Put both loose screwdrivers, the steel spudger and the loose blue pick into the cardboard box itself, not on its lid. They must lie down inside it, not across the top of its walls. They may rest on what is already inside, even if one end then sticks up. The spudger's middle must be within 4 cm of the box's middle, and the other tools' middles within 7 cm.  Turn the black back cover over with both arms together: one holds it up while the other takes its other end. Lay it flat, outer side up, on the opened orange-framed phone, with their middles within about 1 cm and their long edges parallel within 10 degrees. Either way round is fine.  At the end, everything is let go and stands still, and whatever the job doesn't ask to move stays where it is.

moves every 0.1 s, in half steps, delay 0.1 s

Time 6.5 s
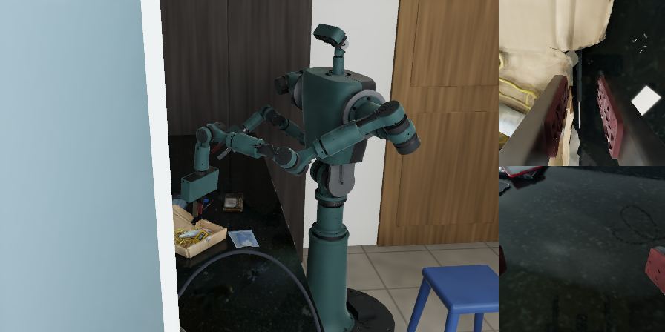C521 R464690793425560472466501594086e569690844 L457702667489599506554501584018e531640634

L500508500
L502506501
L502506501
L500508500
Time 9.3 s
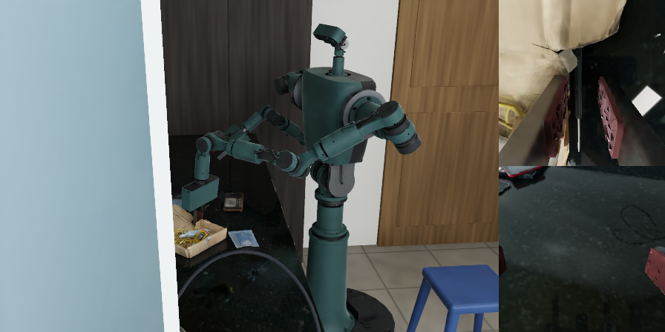C521 R464690793425560472466501594086e569690844 L458710667490599506554501584018e532643635

L500504500
L502504501
hold
L500504500
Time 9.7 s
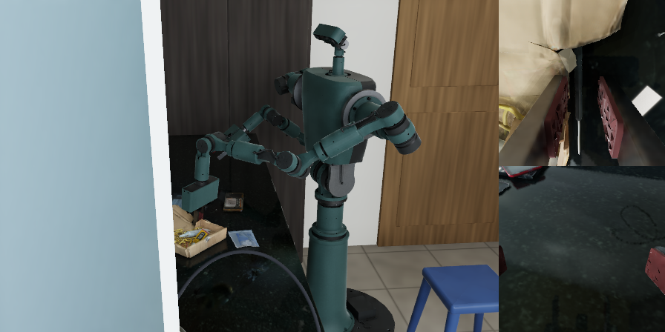C521 R464690793425560472466501594086e569690844 L458710667490599505554501584018e532643635

hold
L500504500
hold
L500504500
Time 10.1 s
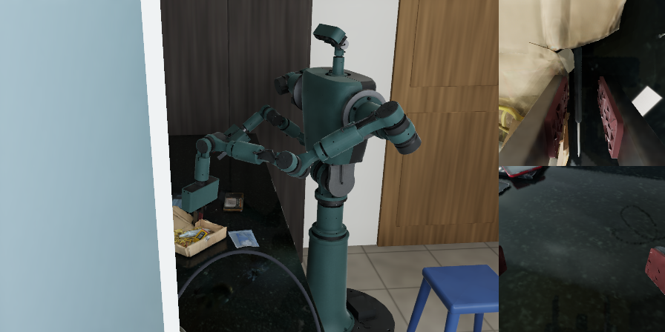C521 R464690793425560472466501594086e569690844 L458711667489599506554501584017e532643635

hold
L500500500
hold
L500498500
L500498500
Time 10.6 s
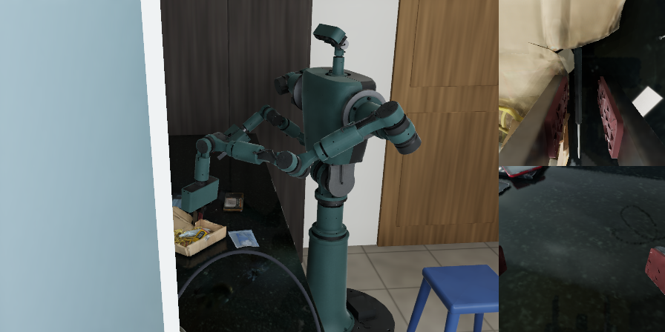C521 R464690793425560472466501594086e569690844 L457711667489599505554501584017e532643636

L502498501
L503500499
hold
hold
